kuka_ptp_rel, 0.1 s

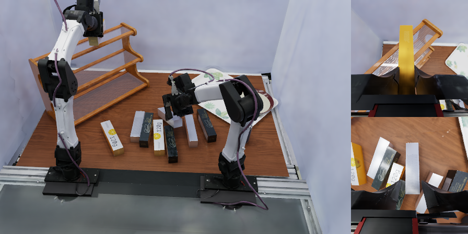R joints 37 86 49 -10 -2 10, 295 -68 89, 52 43 -73, 50 -85 -15, 66. L joints -6 106 125 -49 -9 -4, 500 280 361, 86 7 -51, 7 -100 -2, 33. Camera -719 -123 1005, 74 3 -67, 5 -100 1

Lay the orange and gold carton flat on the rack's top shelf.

R: PTP_REL {A1 0.03, A2 0.11, A3 -0.36, A4 0.45, A5 0.02, A6 0.02}
R: GRIP(66.2)
L: PTP_REL {A1 -0.06, A2 0.52, A3 0.03, A4 0.35, A5 -0.23, A6 0.09}
L: GRIP(0.0)
